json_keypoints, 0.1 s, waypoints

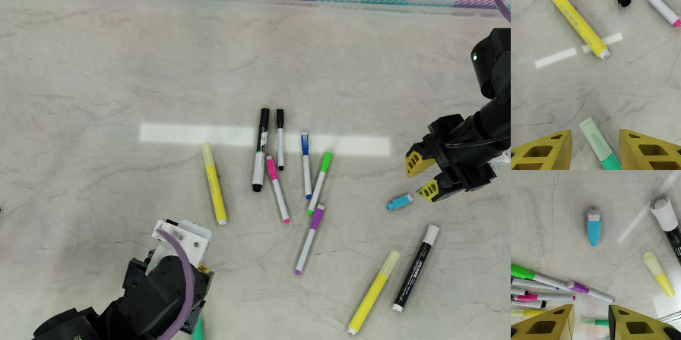R 387 -221 98, -19 38 -91, -90 -43 1, 22. L 258 100 72, 58 -20 -79, -35 -94 -2, 30. Camera 149 3 755, 35 1 -94, 4 -100 0
{"right": {"points": [409.9, -266.6, 207.1, 406.4, -212.2, 98.2, 368.5, -230.1, 98.5]}, "left": {"points": [188.7, 123.9, 166.5, 249.5, 76.7, 71.1, 267.0, 124.0, 72.1]}}

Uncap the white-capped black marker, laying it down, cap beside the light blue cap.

{"right": {"points": [409.6, -266.8, 207.1, 405.8, -212.3, 98.3, 369.1, -229.7, 98.5]}, "left": {"points": [195.1, 74.4, 179.6, 265.4, 22.7, 93.5, 282.0, 70.2, 93.2]}}
